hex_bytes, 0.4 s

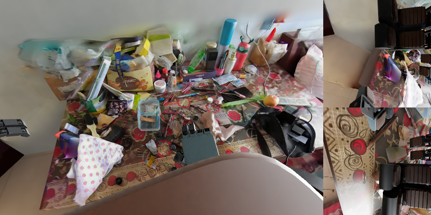R 110 570 292, 14 96 24, -32 27 -91, 71, tips -75 -65 114, -91 -146 119, -69 -161 116, -14 -81 60, 5 -92 53. L -483 414 198, -17 96 20, 48 -10 87, 114, tips -78 57 118, -103 184 107, -79 197 103, -12 82 61, 8 92 53. Base. Head -22 49. Camera 627, 0 76 65, 100 0 0

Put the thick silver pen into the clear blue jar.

80981883A7FD80B804CED81477B79989C93B7CF89B9517E0800800800800800800800800800800800800366800800800800800800800800800800800800800800800800800800800800
